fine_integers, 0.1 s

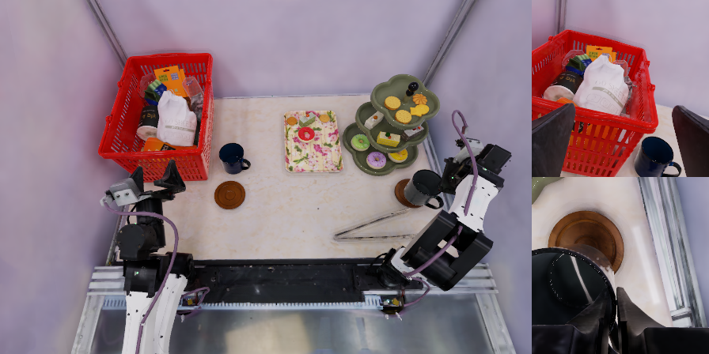R 250 -485 139, 59 -17 -79, -29 -96 -1, 7. L 206 323 345, 94 15 31, 7 -97 25, 86. Camera -170 27 954, 49 3 -87, 0 -100 -4
24957,-48539,13873,28621,-4224,9787,654,20605,32323,34526,17553,3768,24762,8620

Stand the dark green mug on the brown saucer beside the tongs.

27803,-50063,11846,28332,-4375,9932,0,20595,32350,34549,17547,3774,24777,8620
